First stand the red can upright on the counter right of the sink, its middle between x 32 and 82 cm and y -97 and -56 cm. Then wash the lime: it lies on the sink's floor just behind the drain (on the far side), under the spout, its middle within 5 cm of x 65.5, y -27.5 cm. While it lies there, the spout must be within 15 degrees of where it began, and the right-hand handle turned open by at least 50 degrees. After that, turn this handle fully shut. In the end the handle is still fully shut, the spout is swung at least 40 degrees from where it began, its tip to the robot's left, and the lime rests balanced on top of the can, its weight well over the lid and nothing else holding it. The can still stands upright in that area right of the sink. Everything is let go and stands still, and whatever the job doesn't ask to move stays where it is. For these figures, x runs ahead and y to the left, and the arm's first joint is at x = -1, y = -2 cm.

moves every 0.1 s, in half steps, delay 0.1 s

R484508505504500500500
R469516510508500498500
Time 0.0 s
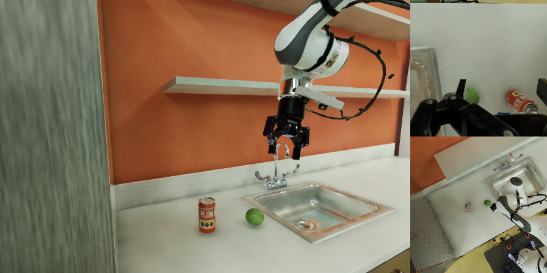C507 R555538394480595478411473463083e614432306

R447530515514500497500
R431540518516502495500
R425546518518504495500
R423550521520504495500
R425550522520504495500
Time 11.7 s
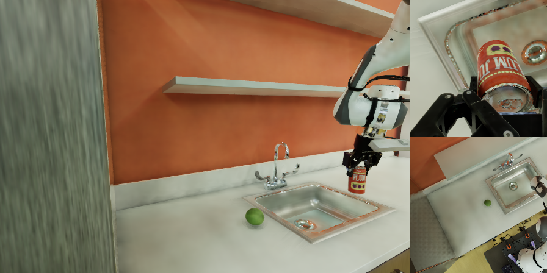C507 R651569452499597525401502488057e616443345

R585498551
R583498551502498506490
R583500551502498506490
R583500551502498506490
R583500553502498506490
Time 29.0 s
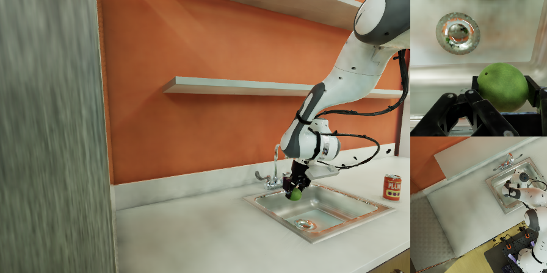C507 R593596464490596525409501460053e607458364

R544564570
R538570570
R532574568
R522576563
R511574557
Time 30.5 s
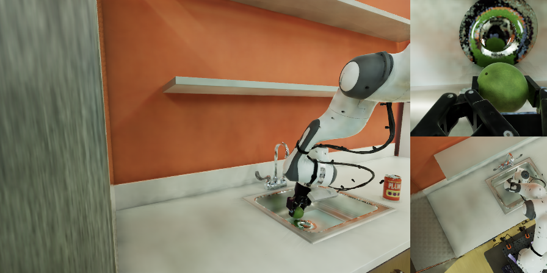C507 R603624480489597524408500460053e613484381

R499510516
R499504516
R499504516
R499504514
R499504514
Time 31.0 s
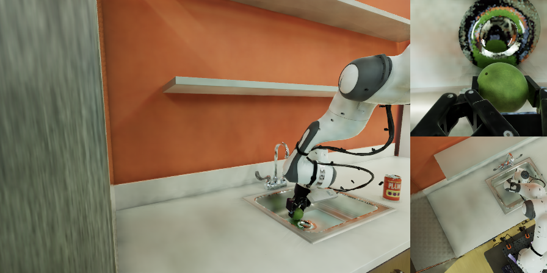C507 R603625480489596524408500460053e613486381

R499504510
R500504506
R500504502
R500504500
R502504498
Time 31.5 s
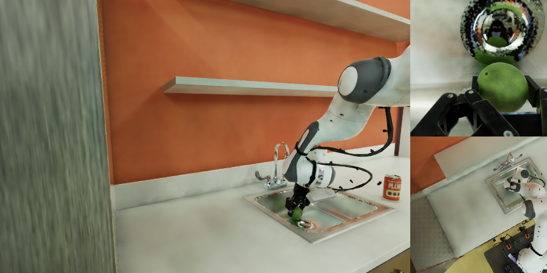C507 R603625482489596524409500459053e613487382

R502504496
R502502496
R502502496
R502502496
R502502496
R502502496
R502502496
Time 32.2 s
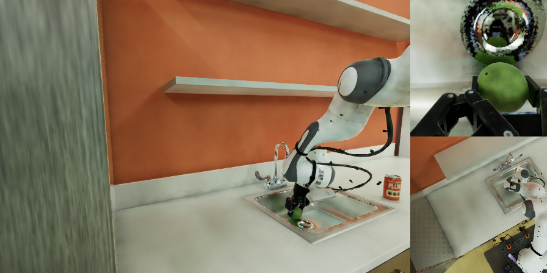C507 R603625482489596524409500459053e613487382

R502502496498500498529
R502502496498500498529
R502502496498502500529
R502498500500502500523
R502472502502502500514
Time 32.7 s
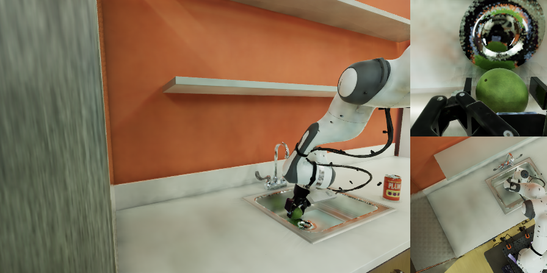C507 R603627481489597523409499458074e613487382

R504452500
R508426494
R513406487
R519394481502494498500
R525390477502486494500
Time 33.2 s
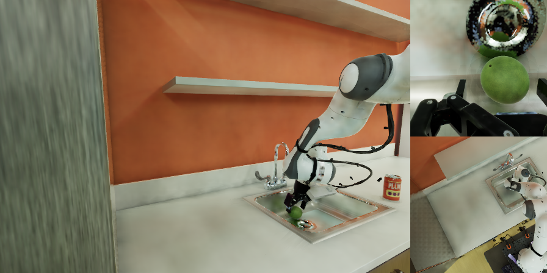C507 R604620483489596525409501459083e613484381

R533394482503472490500
R537400486507460486500
R544408495509454483500
R542412500511452483500
R540414504511450485500
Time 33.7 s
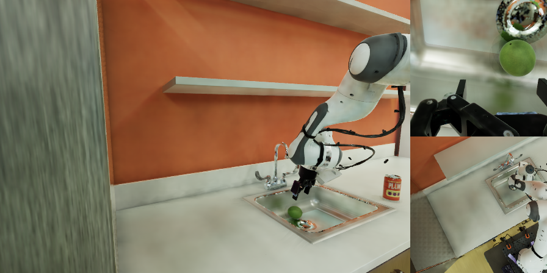C507 R611605486493596528418510443083e616474376

R537414508511448485500
R533416512511448485500
R529416518511448483500
R523418525513448483500
R520420533513448483500
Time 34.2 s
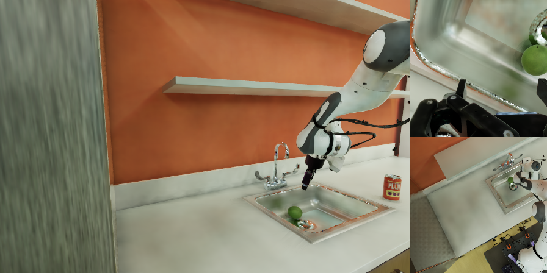C507 R619592490494594533441523423083e622469373

R514424541513448483464
R513428549513448483464
R509430556513448485467
R504434562513448485477
R500440570515448485486
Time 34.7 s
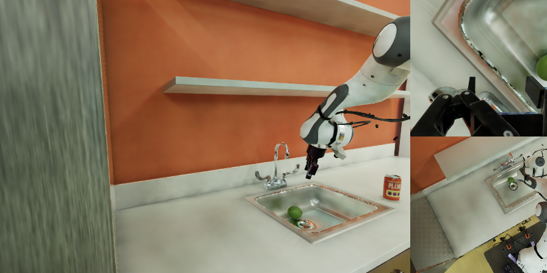C507 R623580498493592538471535411056e626468371

R497448578515450485500
R492460573513456487500
R490470565512464491500
R491478555510472493500
R491482547508478496500
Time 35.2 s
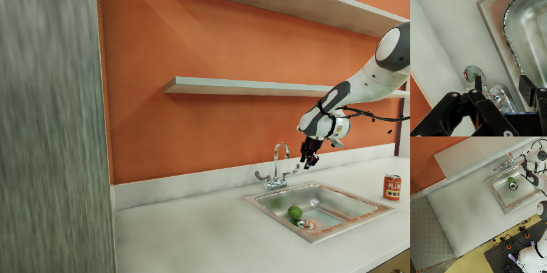C507 R623572508492590542499542409047e629472373

R492482539508480498500
R494484528506486500500
R494484526506488500500
R493484524506488500500
R492482527506486498500
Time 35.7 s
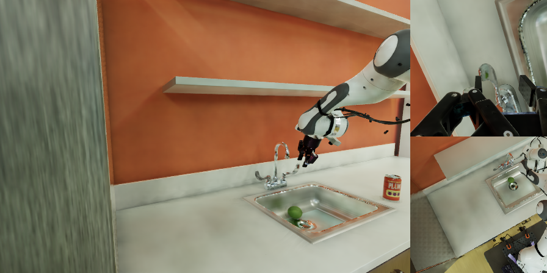C507 R623571513490589544508544411047e630475375

R492482527504486498500
R493484520504490500500
R493486516504492502500
R493488512504494502500
R493490510
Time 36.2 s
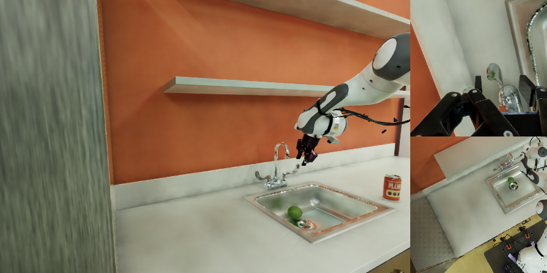C507 R623570515490589544513545412047e630477375

R494490508
R494488508
R494490506
R496494504
hold
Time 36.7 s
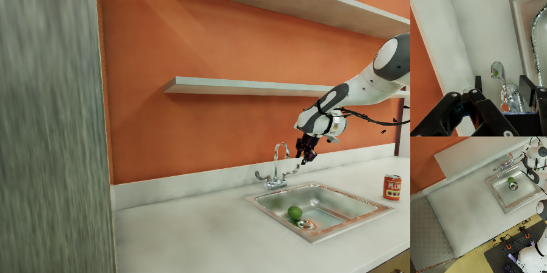C507 R622569516489588545514546413047e630477376

hold
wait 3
R500514508
R499530516
R499548524
R496562532
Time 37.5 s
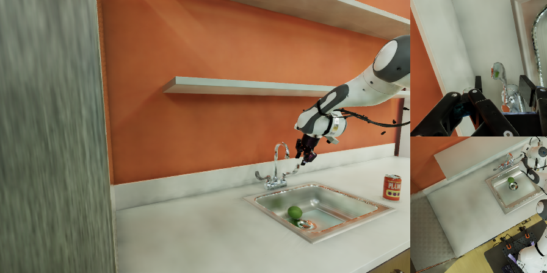C507 R622571517488588545514547413047e630479376

R496558530500502500500
R498550526
R504530508500512502500
R509514489498520506500
R510502467497528510500
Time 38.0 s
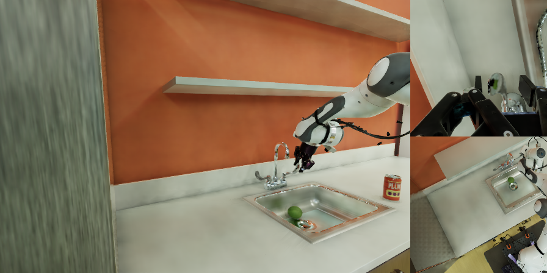C507 R621581520487589544512546412047e630487380

R505496450497536514500
R498494428495538516500
R495490412495540516500
R488490401493542516500
R484490399491540517500
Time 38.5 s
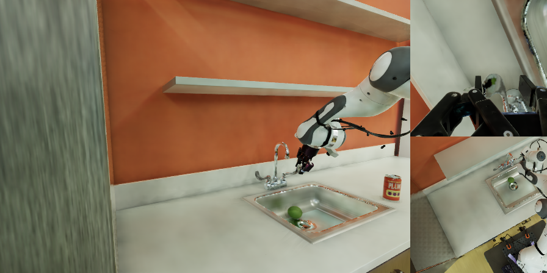C507 R621581516486588546491546411047e630483378

R489492411491532511500
R487492419492528508500
R488492429494526508500
R486492437494524506500
R487492443494522506500
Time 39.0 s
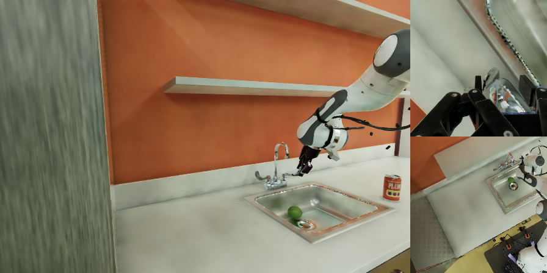C507 R617581507486588546474541413047e629474374

R491492450496520504500
R491490454496518504500
R493490456498518504500
R491490456498518504500
R494492458498518502500
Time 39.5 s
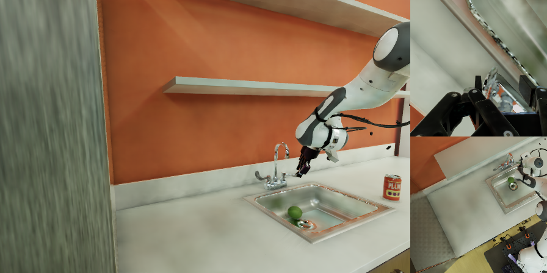C507 R614581503486588545466539414047e627471373

R496492462498514502500
R500490466498512500500
R504490470498510500500
R506490472498508500500
R506490474498508498500
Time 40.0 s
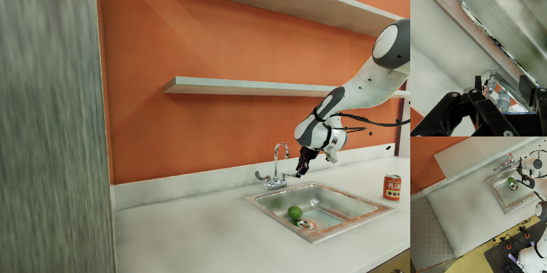C507 R613581501486588545463538415047e626470372

R506490474498508498500
R504492474500508498500
R501496478
R499502482
R499506490
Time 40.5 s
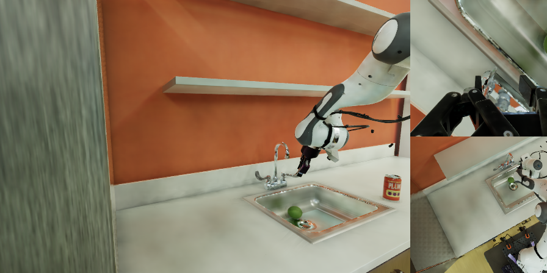C507 R614579499488588546460538417047e625467370

R500508496
R500508500
R500508504
R498506504
R498504506
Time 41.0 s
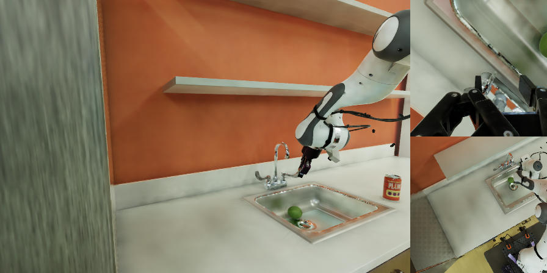C507 R614580497489588545460538417047e624466370

R498504506
R498504506
R498504506
R498504506
R498504506
R498504506
R498502506
R498500506
R513500519502488496500
R526498533504480492500
R539496552503468486500
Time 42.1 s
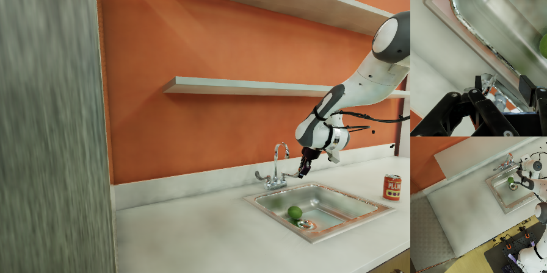C507 R614581498489588545461538416047e625467371

R548496563503462482500
R545496575505458480500
R539498582505456478500
R525498587507456478500
R515498589507460480500
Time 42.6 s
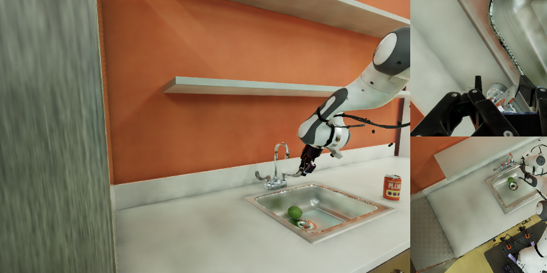C507 R621581507489589544485543411047e629474374

R508496572505470486500
R504496564505474488500
R499494558505476488500
R499492546503482490500
R496492542504486492500
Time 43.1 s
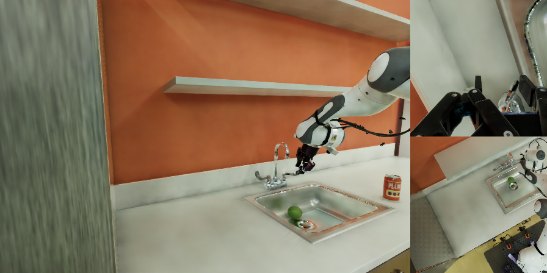C507 R622581517488589545505545411047e629484379

R496492538504488494500
R496492536502488494500
R498492530502490494500
R498492528502492494500
R496492528502494496500
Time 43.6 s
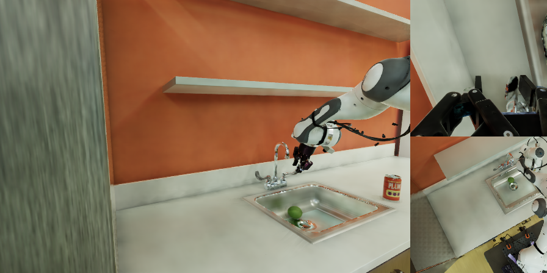C507 R620581522488588545511546412047e628490381

R496492526502496496500
R496494526
R499494520
R501494516
R501492516
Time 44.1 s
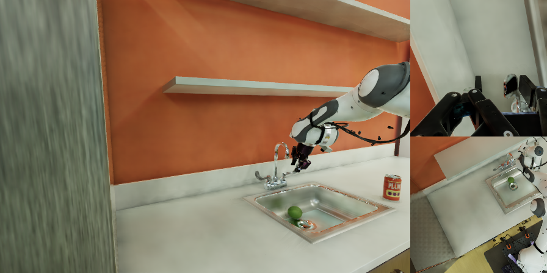C507 R619581524487589544512546412047e627493382

R501492516
R501492516
R501492516
R501492516
R501492516
R501492516
R501492516
R501492516
R501492516
R501492516
R508488502
R515484485
R519466475
R522448463
R523434443500498496536
R520426425498500498536
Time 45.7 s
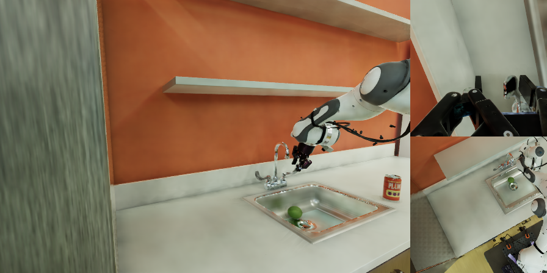C507 R621579524488588546511547413048e628490381

R517446407492514502534
R512468393488530509524
R505494383485542513515
R505510380483548515506
R503520384483552515500
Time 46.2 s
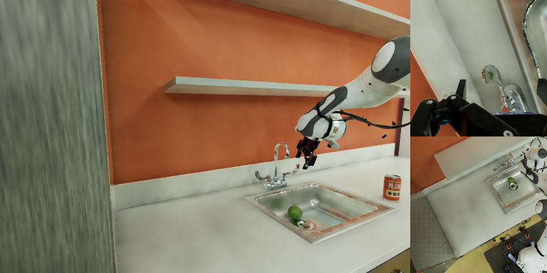C507 R622574514489589544498544410083e629477376

R503522388483554515500
R496526396483554515500
R492526402485554515500
R487530411485554515500
R483534419485554515500
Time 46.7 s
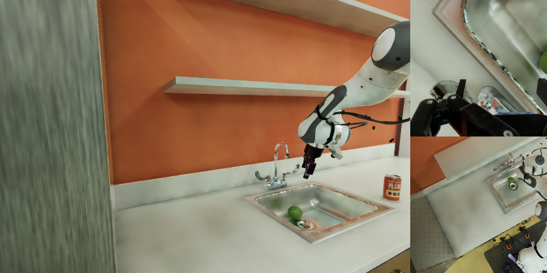C507 R620583499491592537465532412083e626470372

R478538425487554515500
R474542433487554515500
R470544438487554517500
R469548444487554517500
R469550450487552515500
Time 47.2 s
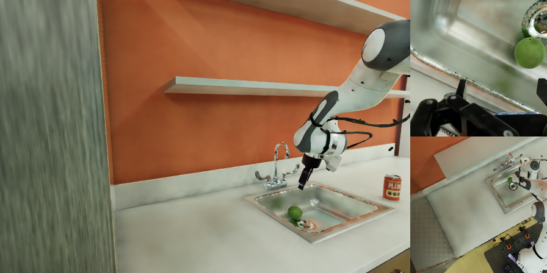C507 R613594488491595530436518426083e620469373

R471550458489548513500
R480540467493538510500
R484534473494534508500
R491526477494530508500
R493522480494526506500
